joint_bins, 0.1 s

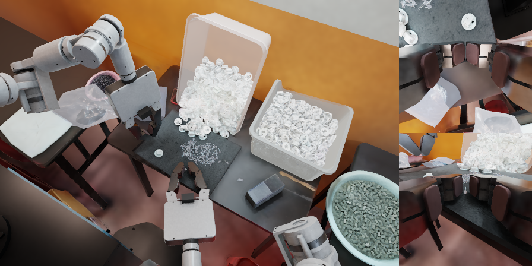R joints -50 85 -49 -90 129 -89 -57, 425 -1 28, 81 55 -21, 55 -83 -4, 23. L joints -140 -83 149 -104 -56 112 33, 451 172 62, -3 -11 -99, -93 38 -1, 13. Camera 75 -252 932, 47 26 -85, 49 -87 0

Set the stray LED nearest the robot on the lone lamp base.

128 128 128 128 128 128 129 57 128 128 128 128 128 128 128 31
